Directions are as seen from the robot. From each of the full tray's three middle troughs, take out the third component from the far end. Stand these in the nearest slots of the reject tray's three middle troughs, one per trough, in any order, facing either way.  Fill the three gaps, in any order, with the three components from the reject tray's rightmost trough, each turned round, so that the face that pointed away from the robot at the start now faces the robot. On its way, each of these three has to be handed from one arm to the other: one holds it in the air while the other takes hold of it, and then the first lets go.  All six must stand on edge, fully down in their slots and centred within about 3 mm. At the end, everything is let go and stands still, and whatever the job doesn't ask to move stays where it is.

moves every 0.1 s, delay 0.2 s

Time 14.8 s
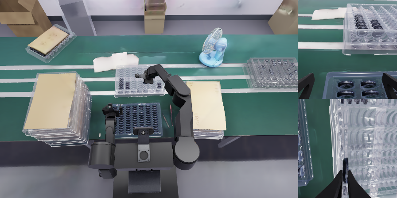C564 R498800432474596512496486599008e555731372 L436818392498538592600498503099e430813271

R505513498
R507523497
R509528497
R509527499
R508523500
R504513501
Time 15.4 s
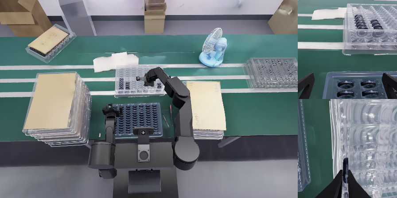C564 R500810432473596512495486599008e554735372 L436818392498538592600498503099e430813271

R500510500
R499510500
R500509499
R501510498
R501508500
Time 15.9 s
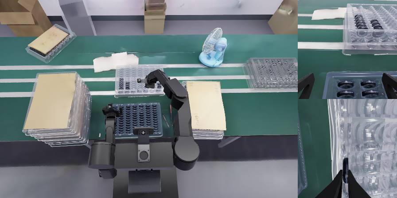C564 R501816432474596512495486599008e552737371 L436818392498538592600498503099e430813271

R501506500
R500506500
R501507501
R501506501
R501505501
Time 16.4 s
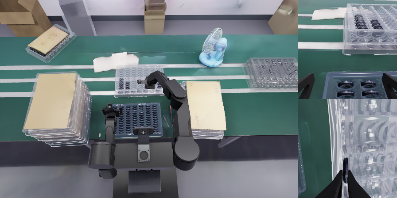C564 R501819432473596513495486599008e550739371 L436818392498538592600498503099e430813271

R501505501
R501504500
R501503500
hold
hold
